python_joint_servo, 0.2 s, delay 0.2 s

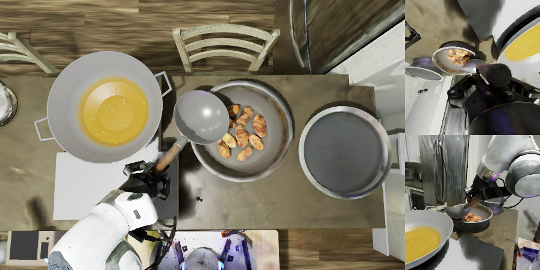R joints -20 -48 40 -144 2 129 48, 435 110 314, 48 -34 -81, 54 84 -2, 30. Camera 454 -13 1011, 10 1 -99, -1 -100 -1
arm.servo_j([-0.357, -0.843, 0.694, -2.513, 0.031, 2.248, 0.831])
arm.gripper.move(0.030)

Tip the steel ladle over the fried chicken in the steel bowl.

arm.servo_j([-0.355, -0.944, 0.709, -2.711, 0.006, 2.347, 0.854])
arm.gripper.move(0.000)
